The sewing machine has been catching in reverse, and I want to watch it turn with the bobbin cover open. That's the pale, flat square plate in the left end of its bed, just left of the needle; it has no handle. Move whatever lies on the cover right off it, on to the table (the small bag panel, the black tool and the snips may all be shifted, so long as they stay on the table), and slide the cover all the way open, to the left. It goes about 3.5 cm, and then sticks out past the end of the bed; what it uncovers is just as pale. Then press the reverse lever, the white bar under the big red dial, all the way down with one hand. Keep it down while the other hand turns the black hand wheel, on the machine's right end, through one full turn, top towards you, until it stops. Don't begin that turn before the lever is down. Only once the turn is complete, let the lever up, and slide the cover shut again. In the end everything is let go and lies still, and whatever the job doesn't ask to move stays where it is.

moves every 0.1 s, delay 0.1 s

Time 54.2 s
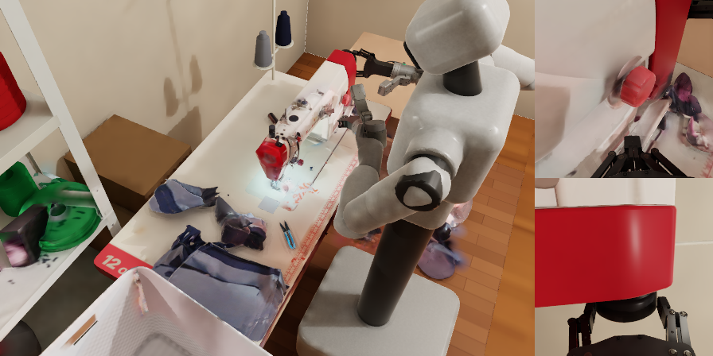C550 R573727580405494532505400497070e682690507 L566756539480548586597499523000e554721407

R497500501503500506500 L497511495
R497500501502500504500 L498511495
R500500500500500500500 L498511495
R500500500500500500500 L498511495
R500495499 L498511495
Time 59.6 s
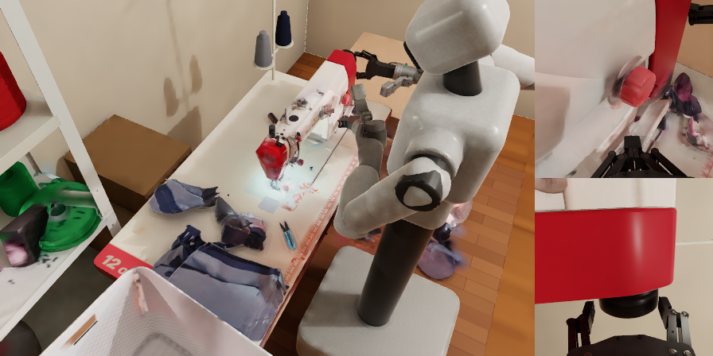C550 R574727578405498532501400499073e683688506 L566756539480548586597499523000e554721407

R498497502 L498511495
R497499503 L498511495
R495498503 L498511495
R495498503 L498511495
R495498503 L497511495
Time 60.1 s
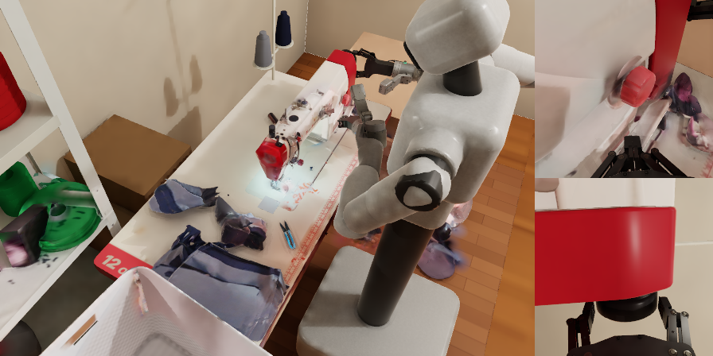C550 R573727579405500532500400500073e684687507 L566756539480548586597499523000e554721407

R497499503500500500492 L498511495
R499499502500500500492 L498511495
R500499501500500500485 L498511495
R500499501500500500492 L498511495
R499499501500500500492 L498511495
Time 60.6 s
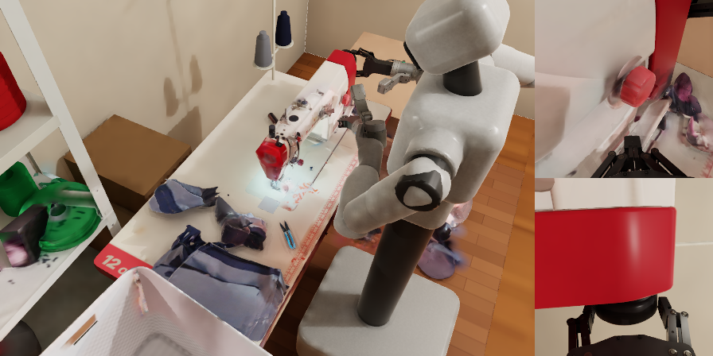C550 R572726580405500532500400500072e683687507 L566756539480548586597499523000e554721407

R499500501500500500492 L498511495
R500500501 L498511495
L497511495
L498511495
L498511495
L498511495
L498511495
L498511495
L497511495
L497511495
L498511495
L498511495
L498511495
R500500501502500503506 L498511495
R500500501503500505500 L498511495
R499500501504500506500 L498511495
R499500501504501507500 L498511495
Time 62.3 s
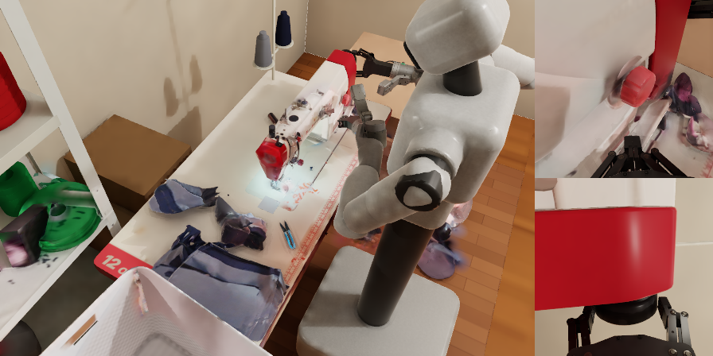C550 R572727580405496532504400498072e682689508 L566756539480548586597499523000e554721407

R499500502503501507500 L498511495
R499500501503500507500 L498511495
R499500501502500504500 L497511495
L497511495
L498511495
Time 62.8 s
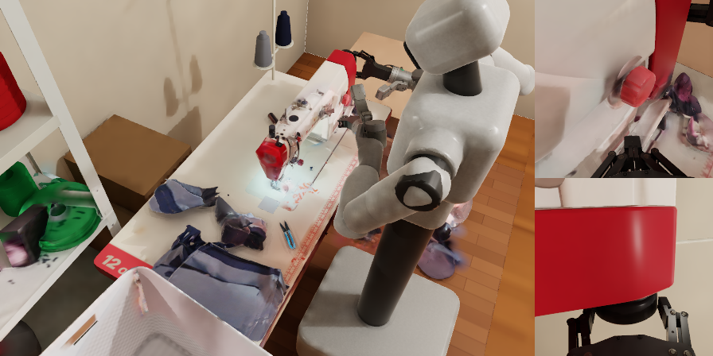C550 R572727580406484531514401493072e678695507 L566756539480548586597499523000e554721407

L498511495
L498511495
L498511495
L498511495
L497511495
L498511495
L498511495
L498511495
L498511495
L498511495
R499500501502500503500 L498511495
R499500501503500505500 L498511495
R499500501504500507500 L497511495
R499500501504500507500 L498511495
R498500501502500504500 L498511495
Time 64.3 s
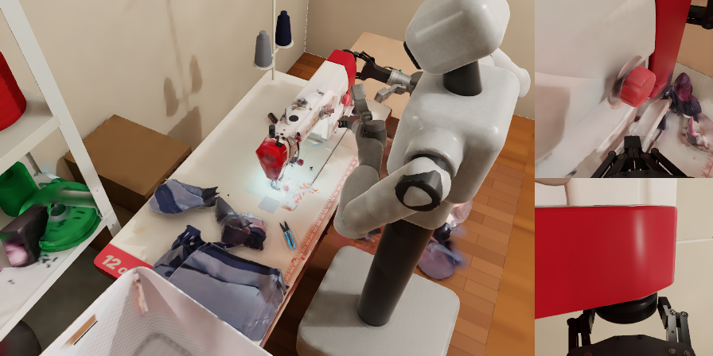C550 R572727580408476530521403488071e675698508 L566756539480548586597499523000e554721407

R498499501 L498511495
L498511495
L498511495
L498511495
L498511495
L498511495
L498511495
L498511495
L498511495
L498511495
L497511495
L497511495
R503500498500500500514 L498511495
R507502496 L498511495
R511501494 L498511495
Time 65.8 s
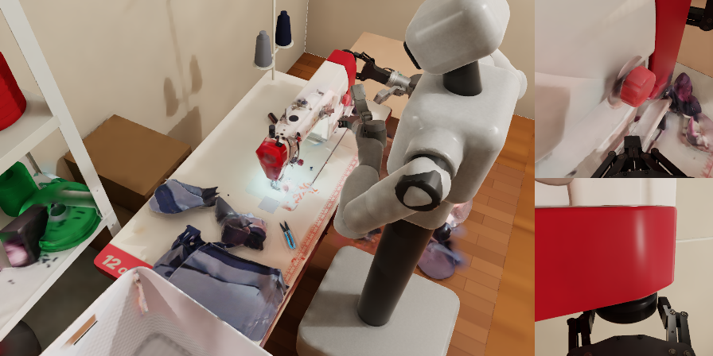C550 R572727580408474530523404487071e674699508 L566756539480548586597499523000e554721407

R512499494 L498511495
R511498494 L498511495
R510498494 L498511495
R510498494 L498511495
R506499496 L497511495
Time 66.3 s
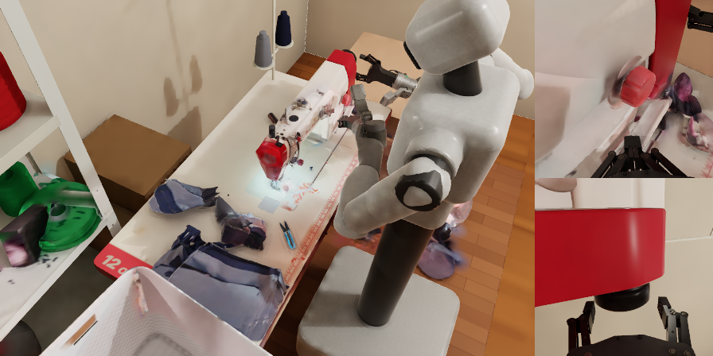C550 R578728577408474530523403488072e678697506 L566756539480548586597499523000e554721407

R506495497 L497511495
R507489496 L498511495
R509487496 L498511495
R509487495 L498511495
R510487495 L498511495
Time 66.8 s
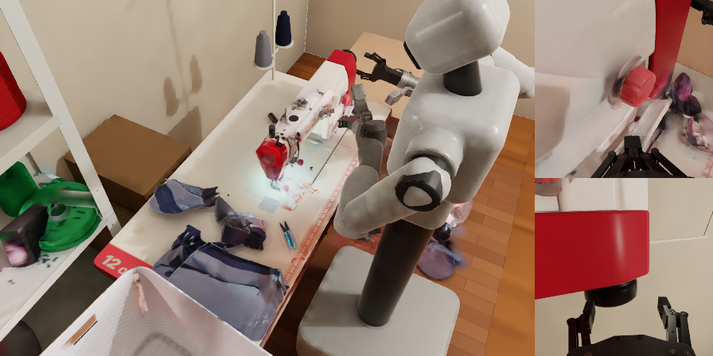C550 R581724575408474530523403487072e681694504 L566756539480548586597499523000e554721407

R508490496 L498511495
R504495498 L497511495
R501498500 L498511495
L498511495
L498511495
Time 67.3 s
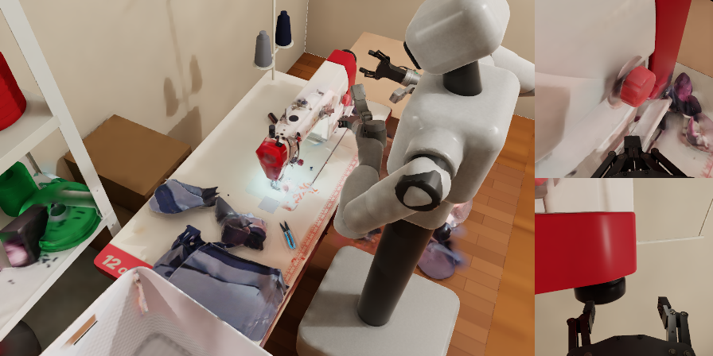C550 R583721573408474530523403487072e683691502 L566756539480548586597499523000e554721407

L498511495
L498511495
L497511495
L498511495
L498511495
L498511495
L498511495
L498511495
L498511495
L497503494
L497495493
L498486491
L498482489
L498488477497502500500
L498489468498504500500
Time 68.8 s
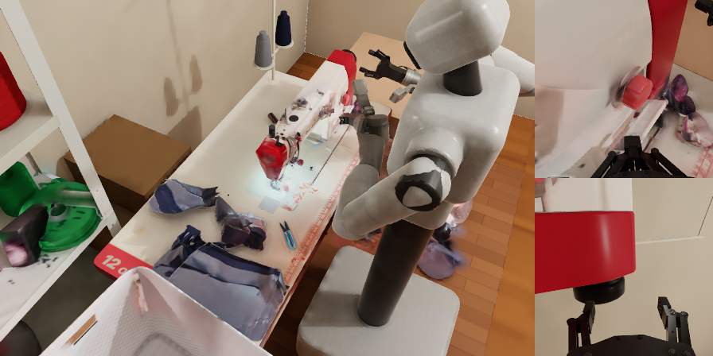C550 R583721574408474530523404487072e683691502 L566750535481550584598500522000e552721404

L499494474498503500500
L498497473498502499500
L498499467498503498500e482500473
L496502461497503499500e480499467
L497501475498502500500
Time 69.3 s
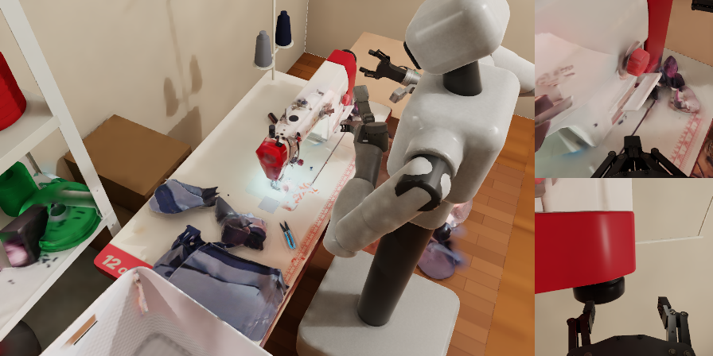C550 R583721574408474530523404487072e683691502 L566747522487553584599499516000e547723393

L494502476498501498500
L490503469498499497500
L485504463498498496500
L492503476498499497500
L489503477498498497500
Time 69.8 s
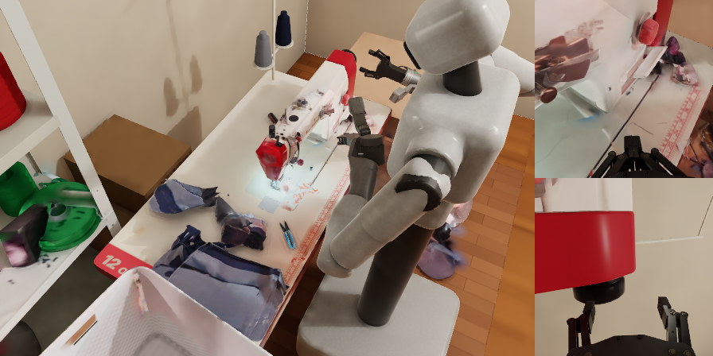C550 R583721574408474530523404487072e683691502 L562747506490556582599496515000e542722378

L486503471498497496500
L481506464497497495500
L488503476498498496500
L487503476499497497500e502495474
L487503471499497495500e502493468
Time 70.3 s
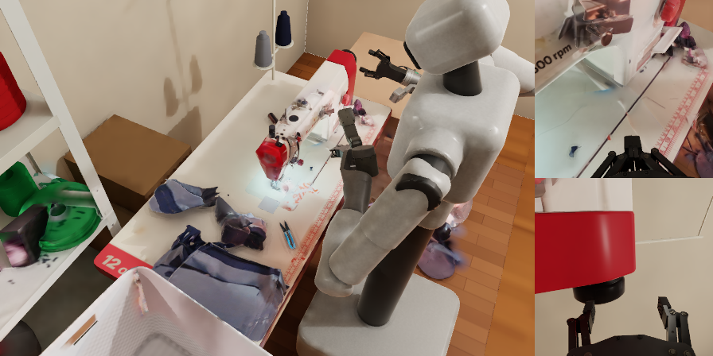C550 R583721574408474530523404487072e683691502 L556748494491559581598490519000e539719365

L483506464497496495500
L487503476498497497500
L488502477498498496500
L486503471498497495500
L481504465498496496500
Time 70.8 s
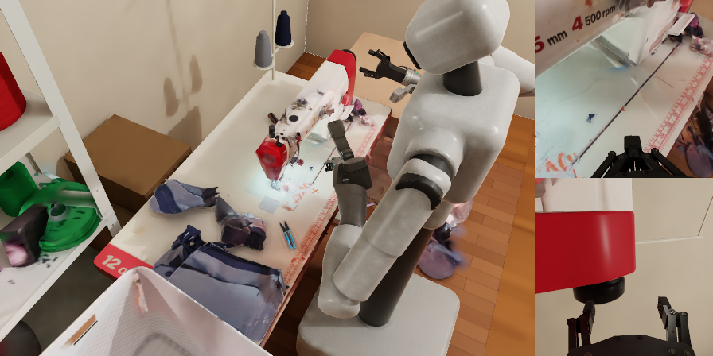C550 R583721574408474530523404487072e683691502 L550750480492561579596483523000e539715351

L489503476498498497500
L486503477498496496500
L482504473498494495500
L477506468498493496500
L475506470498491495500
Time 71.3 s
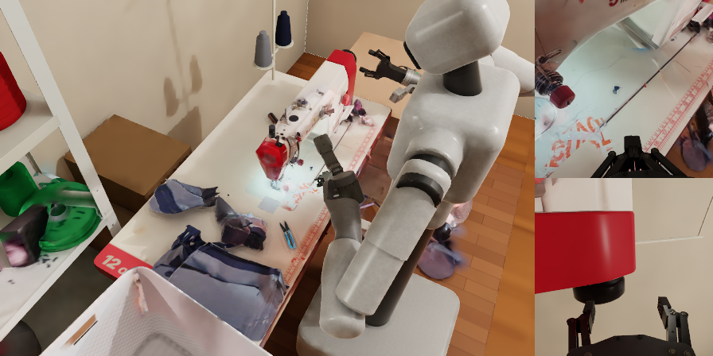C550 R583721574408474530523404487072e683691502 L542751467491563577592477530000e539705338

L472507472498488495500
L474506477498488496500e507487483
L474507477498487496500e508488485
L472506476498486495500
L473507477498488496500
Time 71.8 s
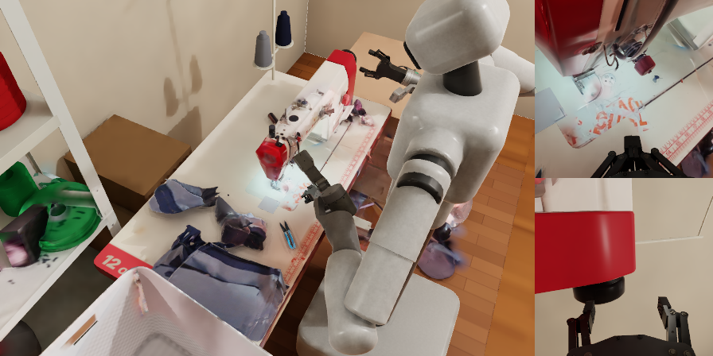C550 R583721574408474530523404487072e683691502 L530754455482566573583470548000e541697328

L471508479498488497500
L469511478498486496500
L471510481498487496500
L470514489498489497500
L467517495498489498500
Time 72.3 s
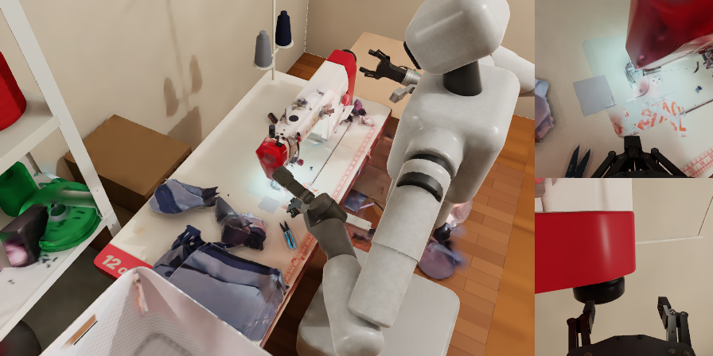C550 R583721574408474530523404487072e683691502 L518757447473568568570466563000e541692324

L466517498499488498500
L469518502500490498500
L471521504500491498500
L480519504499494499500e504518514
L489516504e504514511
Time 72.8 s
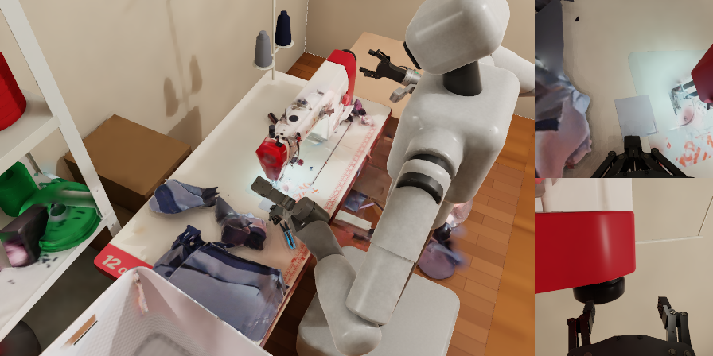C550 R583721574408474530523404487072e683691502 L502767447464570561557465574000e542700330

L494513503
L495511502
L499506503
L502505502
L504505503
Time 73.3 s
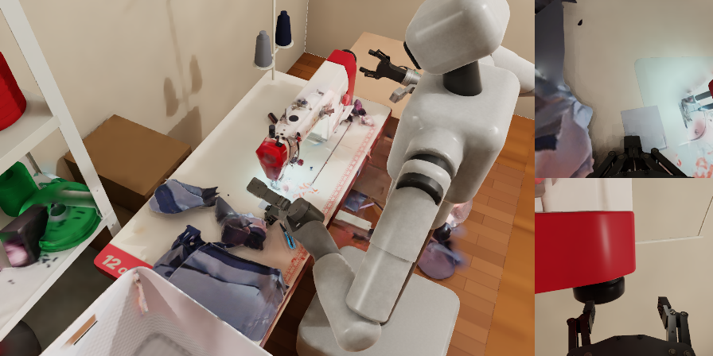C550 R583721574408474530523404487072e683691502 L499770449462569561557465575000e543705334

L505505504
L507505505
L508505507
L509505509
L510505511
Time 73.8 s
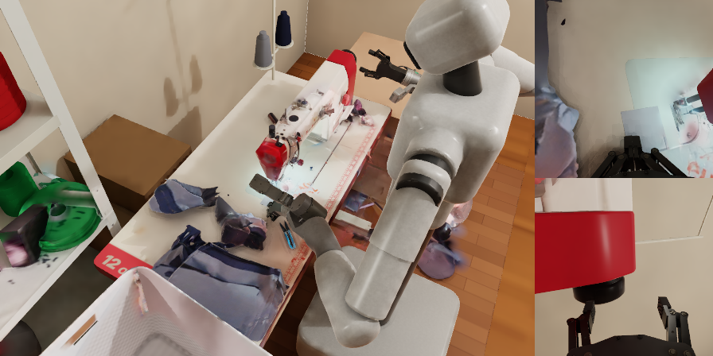C550 R583721574408474530523404487072e683691502 L501770453462569561556465575000e543707336

L509505510
L509505508
L507505505
L507505504
L506494495
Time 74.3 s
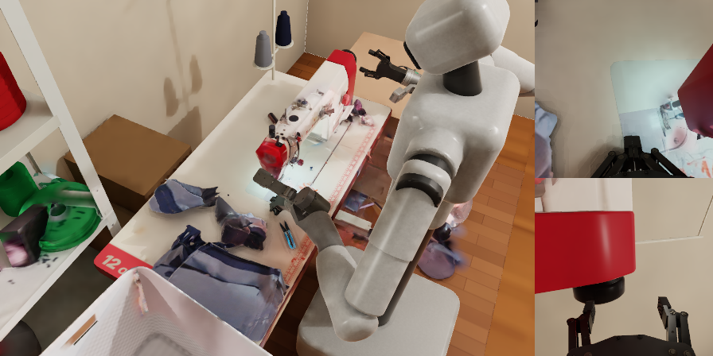C550 R583721574408474530523404487072e683691502 L503769458461569561556465575000e544710339

L504483487
L500466475500500499536
L502456468500500500536
L502472477499500500528e501480478
L501491492499499500509e503495494
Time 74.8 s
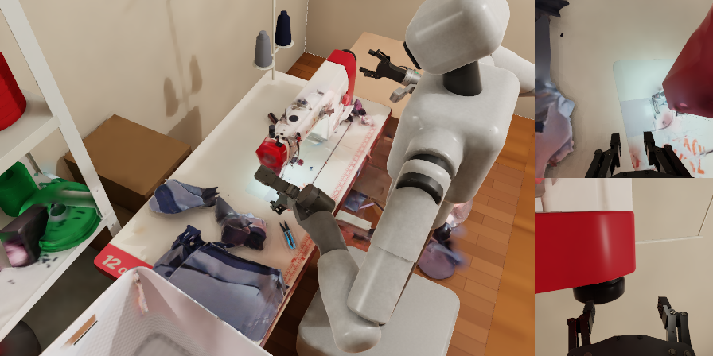C550 R583721574408474530523404487072e683691502 L505757449464570561557464574031e543702331

L501501498
hold
hold
hold
hold
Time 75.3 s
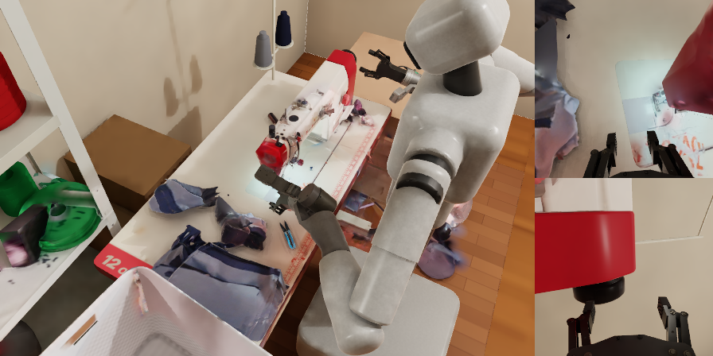C550 R583721574408474530523404487072e683691502 L505756448463571561556465575035e544701330

hold
hold
hold
hold
hold
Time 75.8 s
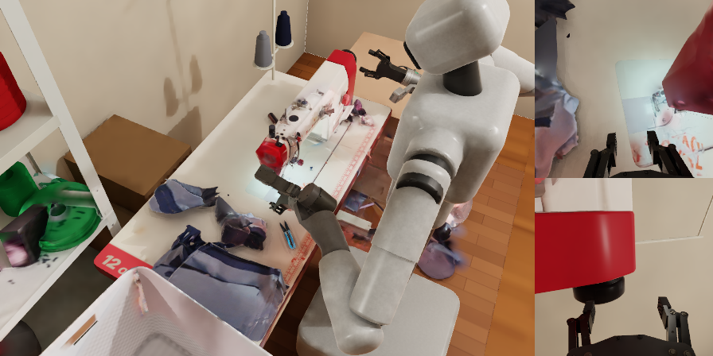C550 R583721574408474530523404487072e683691502 L505756448463571560556465575035e543701330

hold
hold
hold
hold
hold
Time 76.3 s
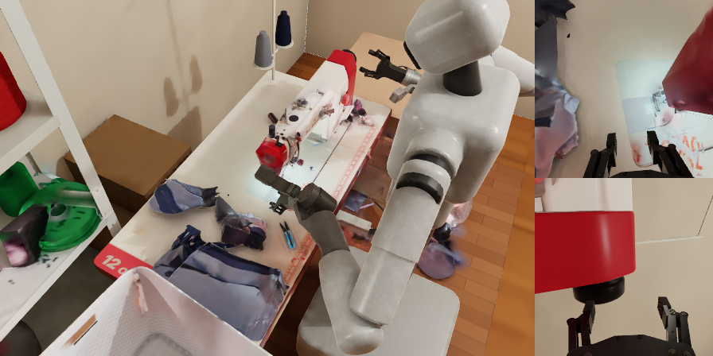C550 R583721574408474530523404487072e683691502 L505756448463571560556465575035e543701330

done
